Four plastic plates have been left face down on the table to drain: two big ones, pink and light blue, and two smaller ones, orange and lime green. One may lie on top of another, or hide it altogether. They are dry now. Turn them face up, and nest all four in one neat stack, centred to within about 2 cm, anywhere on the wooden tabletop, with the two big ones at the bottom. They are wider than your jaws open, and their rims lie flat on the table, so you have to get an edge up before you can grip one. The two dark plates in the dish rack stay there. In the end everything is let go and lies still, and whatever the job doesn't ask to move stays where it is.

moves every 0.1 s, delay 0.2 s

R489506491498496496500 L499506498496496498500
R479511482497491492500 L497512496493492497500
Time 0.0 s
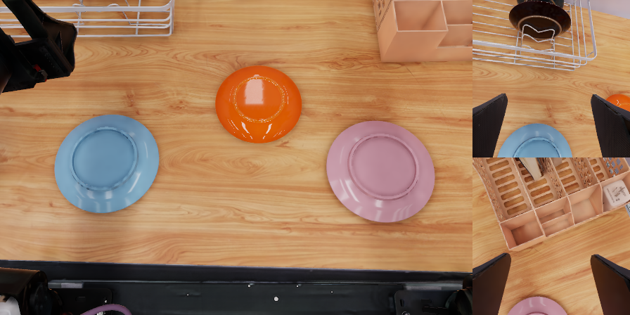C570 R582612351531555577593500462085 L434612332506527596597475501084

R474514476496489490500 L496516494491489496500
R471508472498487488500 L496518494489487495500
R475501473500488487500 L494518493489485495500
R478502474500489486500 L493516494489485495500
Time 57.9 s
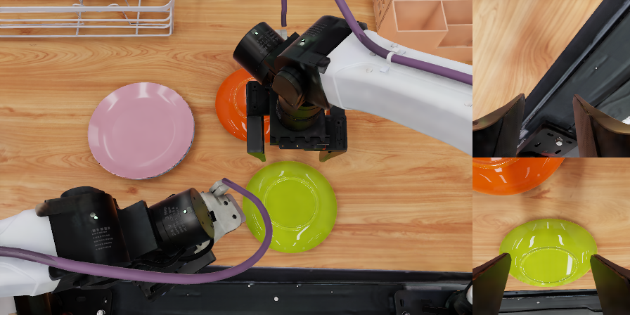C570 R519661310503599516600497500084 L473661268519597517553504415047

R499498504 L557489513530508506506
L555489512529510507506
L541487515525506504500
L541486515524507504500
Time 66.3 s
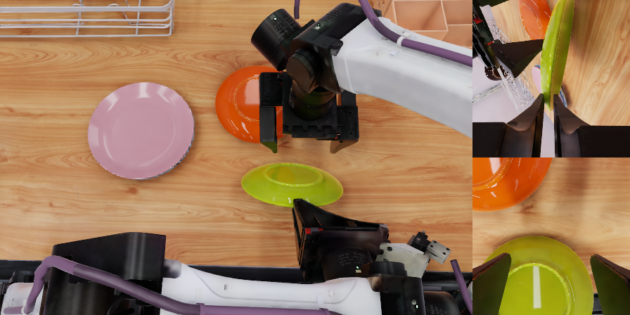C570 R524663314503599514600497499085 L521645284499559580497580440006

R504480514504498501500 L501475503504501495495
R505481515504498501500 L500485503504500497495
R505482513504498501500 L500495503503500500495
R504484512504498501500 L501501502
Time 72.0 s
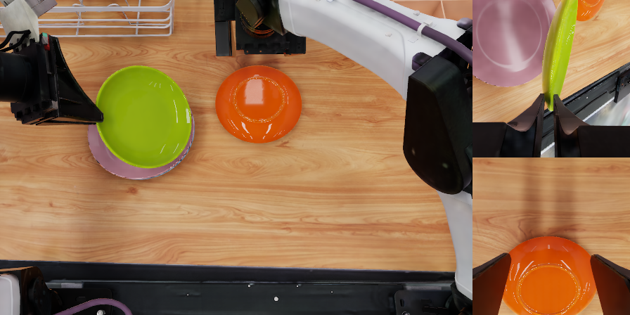C570 R506661358501586552600498501085 L448635316561572533577437495006

L495501505491494465495
L495500505492494465495
L501501503496495470495
L505499503499496474495
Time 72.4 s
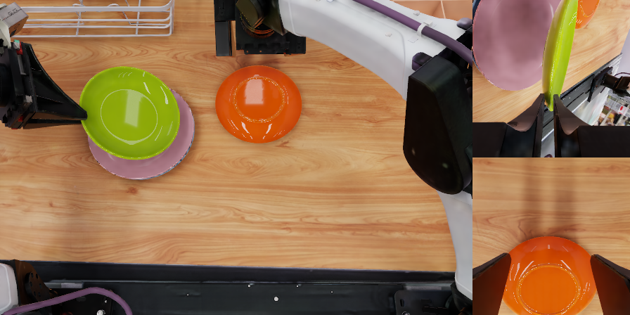C570 R506661358501586552600498501085 L439642319571563531563423511006

L509495504503497478495
L511495503505498480495
L512496502505498482495
L512495501505499484495
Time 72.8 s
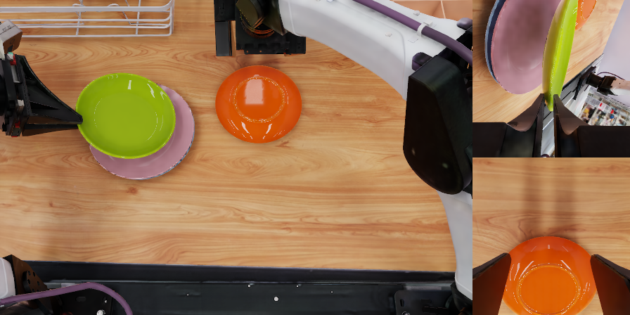C570 R506661358501586552600498501085 L436648320577556530553417519006

L512493501505499485495
L512493502505499485495
L512494501505498485495
L512494500504498485495
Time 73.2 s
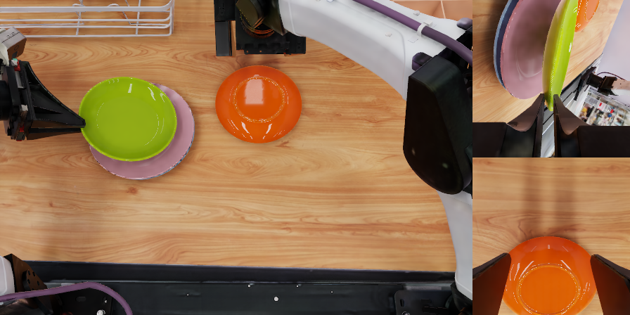C570 R506661358501586552600498501085 L436651320578555530552416519006

L512491500504498485495
L512487501504498485495
L512485501504498485495
L512484500504498484495
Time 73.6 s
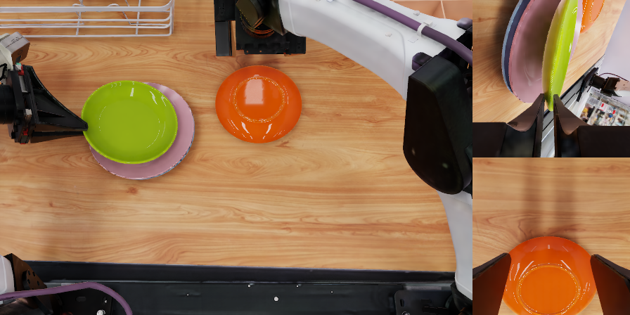C570 R506661358501586552600498501085 L436654320578555531552416518006

L513484499503498484495
L513484499503498484495
L512484500503498485495
L510484503504499487495
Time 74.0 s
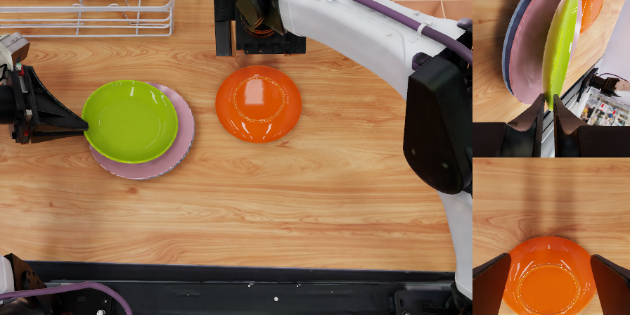C570 R506661358501586552600498501085 L437654320578554531551416518006

L508485504504499489495
L506487504504499491495
L505489503503499493495
L503492502502499495495
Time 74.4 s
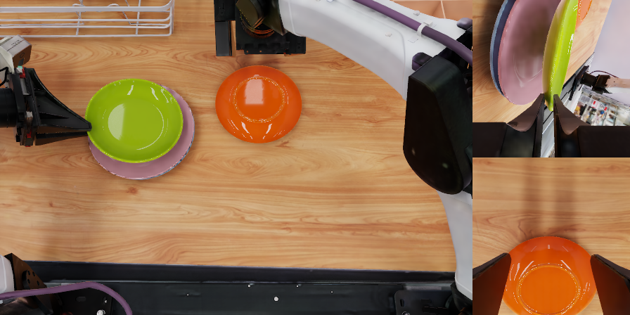C570 R506661358501586552600498501085 L438653319581549532545413518006

L502495501501500497495
L501497500
hold
hold
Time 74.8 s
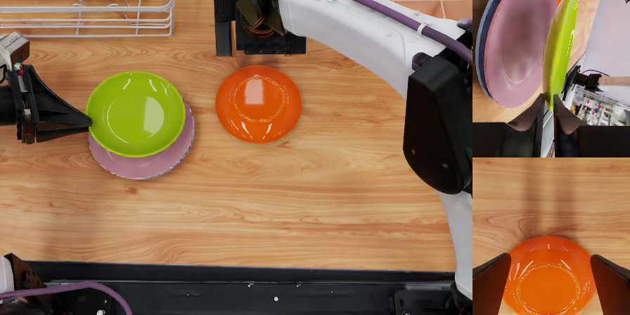C570 R506661358501586551600498501085 L439651320584542534540409516006

hold
hold
hold
hold
hold
